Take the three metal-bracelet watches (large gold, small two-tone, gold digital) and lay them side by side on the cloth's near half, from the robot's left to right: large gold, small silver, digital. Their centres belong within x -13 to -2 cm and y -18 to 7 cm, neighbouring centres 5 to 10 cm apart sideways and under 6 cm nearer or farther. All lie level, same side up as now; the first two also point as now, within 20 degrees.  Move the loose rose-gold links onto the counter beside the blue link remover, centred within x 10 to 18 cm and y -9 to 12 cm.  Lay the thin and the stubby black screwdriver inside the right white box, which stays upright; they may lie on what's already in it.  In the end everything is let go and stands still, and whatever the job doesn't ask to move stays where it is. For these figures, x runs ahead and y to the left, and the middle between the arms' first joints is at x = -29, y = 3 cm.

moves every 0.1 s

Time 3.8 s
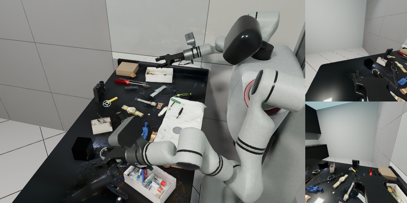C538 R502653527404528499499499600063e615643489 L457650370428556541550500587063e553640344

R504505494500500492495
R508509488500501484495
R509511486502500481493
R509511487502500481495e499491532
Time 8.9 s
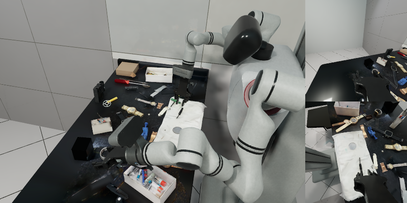C538 R532691488486596475413500550025e592620527 L457650370428556541550500587063e553640344

R505506496499493500500
R505505497499494500500
R503503498
R503502499
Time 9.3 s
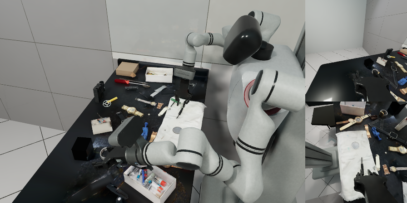C538 R533693487487596474410500544025e593621527 L457650370428556541550500587063e553640344

R502501500
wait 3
R499510493500499500500
R498519487500498500500
R498518490
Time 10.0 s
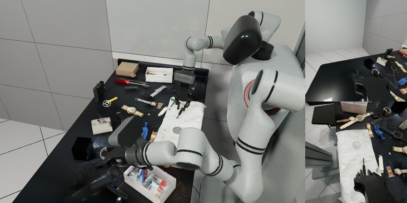C538 R533698484488596473409500543025e592623525 L457650370428556541550500587063e553640344

R498513496
R499508500
R500505500
R499503500500500500489
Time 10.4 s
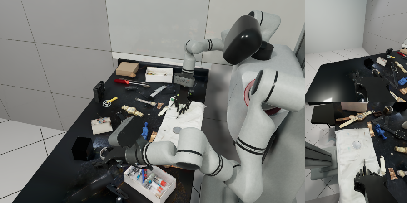C538 R533701484488595473409500542023e592624524 L457650370428556541550500587063e553640344

R500503500500500500489
R500502500501500500479
R500501500501500500485
R500501500500500500488
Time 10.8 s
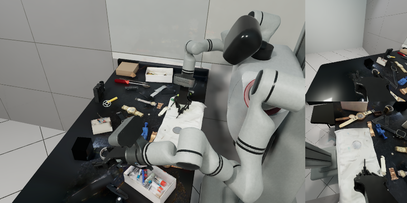C538 R533701484488596473409500542013e592624524 L457650370428556541550500587063e553640344

R500501500500500500488
R500501500500500500488
R500495500
R500489500
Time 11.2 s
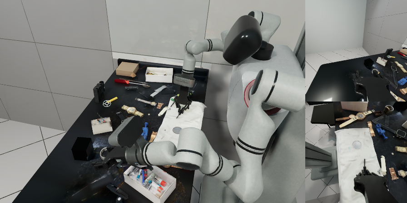C538 R533700484488596473410501543013e592624524 L457650370428556541550500587063e553640344

R499466501
R498448501
R498465501
R500490502
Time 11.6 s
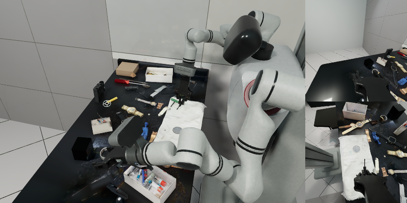C538 R533687484488595473409500542013e589619528 L457650370428556541550500587063e553640344

hold
hold
hold
R495499514500507500490
R491498529500514500490
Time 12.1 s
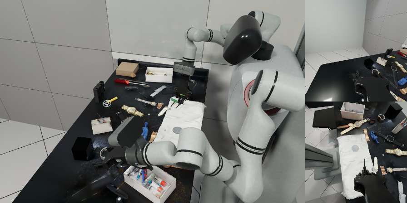C538 R531686487486595474412500548013e590618528 L457650370428556541550500587063e553640344

R493500526501512500490
R494500525500512500490
R491499531500516500490
R493500527501513500490
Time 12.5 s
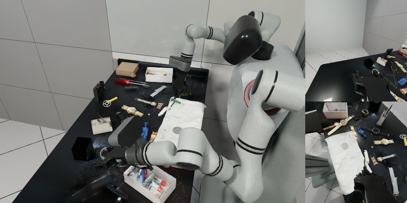C538 R529686497482596477422500563013e593617530 L457650370428556541550500587063e553640344

R493500525500511500490
R491499531500515500490
R493499526500513500490
R493500525500512500490
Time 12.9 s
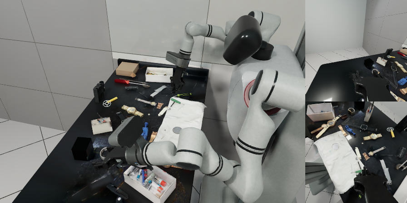C538 R526686507478596481434500575013e595616531 L457650370428556541550500587063e553640344

R491500531500516500490
R493499526501512501490
R493499526501512500490
R491499532500516500490
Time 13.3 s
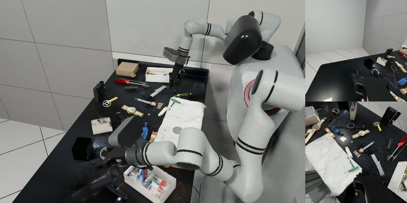C538 R523686520475596486452501588013e595615531 L457650370428556541550500587063e553640344

R492498526500511501490
R492499524500511501490
R490499530500515500490
R491498526501512500490
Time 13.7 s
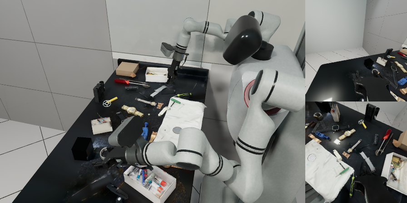C538 R520686530473596490468501595013e594614532 L457650370428556541550500587063e553640344

R491497525501511501490
R489498531500515501490
R491498526501512500490
R491498524501511500490
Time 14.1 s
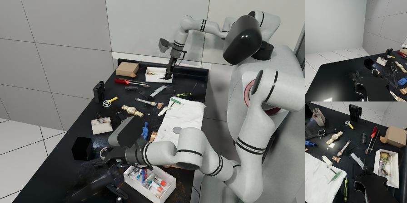C538 R516686541471596496487500599013e591612532 L457650370428556541550500587063e553640344

R489498530500515501490
R492498526501512501490
R491497525501511500490
R490498531500515500490
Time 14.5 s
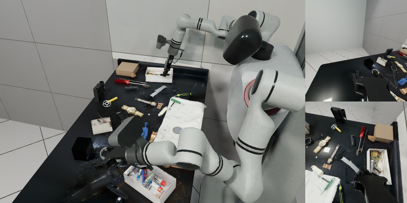C538 R514686552472596501507500600013e586610532 L457650370428556541550500587063e553640344

R491497526500511501490
R490498524500511501490
R490500528500514500490
R490499524501511501490
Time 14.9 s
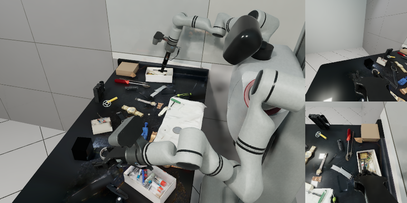C538 R511686563472596507525501597013e579607531 L457650370428556541550500587063e553640344

R492507514501507501490
R496515509500504500490
R498517505500503500490
R496513504
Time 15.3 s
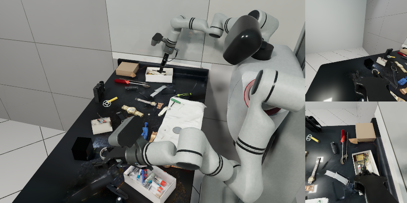C538 R509691568472596509531500595013e575607530 L457650370428556541550500587063e553640344

R497511503500502500490
R498508502
R498507500
R499507500
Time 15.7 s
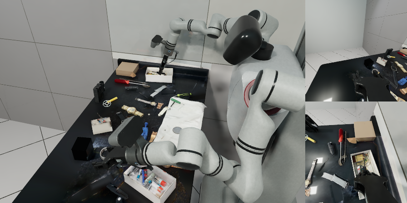C538 R509694569472596509533500594013e573607529 L457650370428556541550500587063e553640344

R499508499
R499506499
R499504499
R499503499
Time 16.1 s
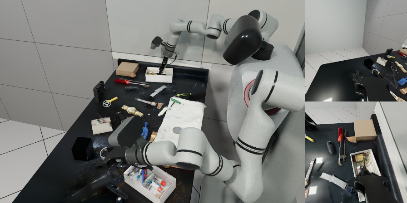C538 R509696569472596509533500594013e572608528 L457650370428556541550500587063e553640344

R499501499500500500514
R499499499500500500512
R499499499500500500509
hold
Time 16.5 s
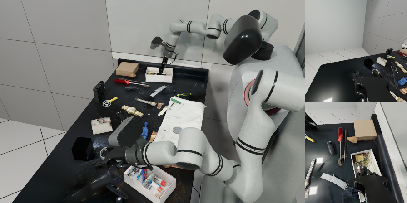C538 R508696568472596509533501594023e572608528 L457650370428556541550500587063e553640344

hold
hold
R500484500
R500468500
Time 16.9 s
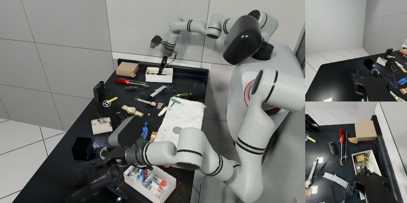C538 R508692568472596509533501595023e573607528 L457650370428556541550500587063e553640344

R495470491501505500500
R492481478500510500500
R492489474500507499500
R493498473500507499500
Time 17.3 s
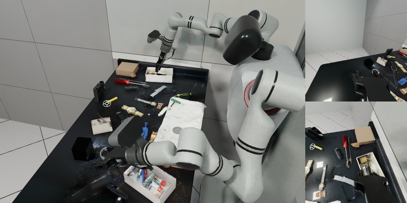C538 R504683560473596513544500590023e575607529 L457650370428556541550500587063e553640344

R489503470500508500500
R486506465500508500500
R491504477500505499500
R489503476500504500496
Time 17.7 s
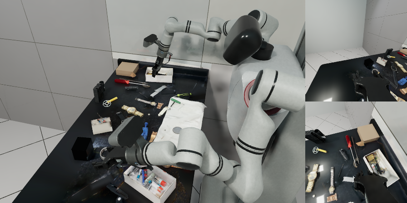C538 R500685549475596516554500584023e571611526 L457650370428556541550500587063e553640344

R488503472500508500500
R485505463500508500500
R489503475500505500500
R490505476500504500500
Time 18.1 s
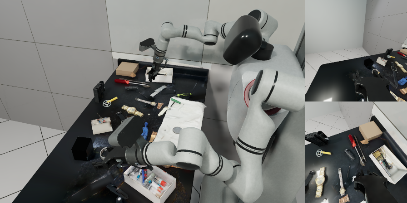C538 R496686538477596518564500577020e566613521 L457650370428556541550500587063e553640344

R488507473500508500500
R486510466500507499500
R490507476500504499500
R493508481500504500500
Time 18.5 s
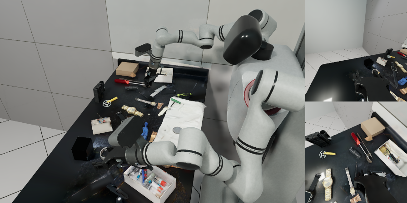C538 R491689528479596521571500571020e560615514 L457650370428556541550500587063e553640344

R494509485500505500500
R494509483500503500500
R494507487500503500500
R495507489
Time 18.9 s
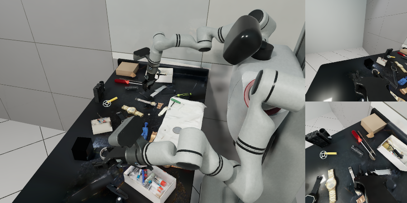C538 R489692523481596522575500567020e557616510 L457650370428556541550500587063e553640344

R496505492500502500500
R497504492
R497504493500501500500
R497504493500502500500
